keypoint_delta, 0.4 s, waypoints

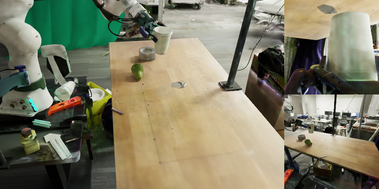R 102 442 1069, 62 41 -67, 73 2 69, 79. Camera 612, 0 59 81, 100 0 0

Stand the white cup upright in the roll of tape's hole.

R414522578594489549527484605
